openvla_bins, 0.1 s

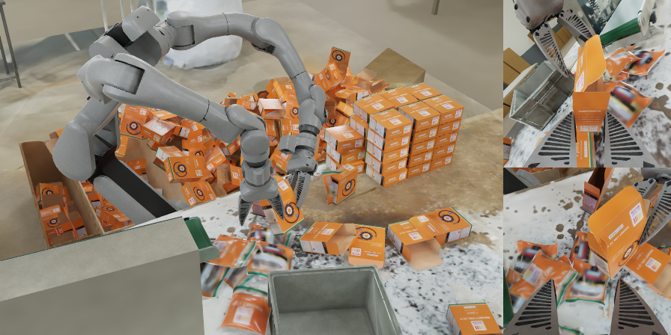R 29 147 1731, 7 70 72, 99 -15 4, 107. L 125 113 1851, -23 89 -40, -66 16 73, 51. Camera 1270, 0 -83 -56

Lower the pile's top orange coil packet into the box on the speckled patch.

125 128 131 123 131 134 226 129 126 131 133 118 134 102
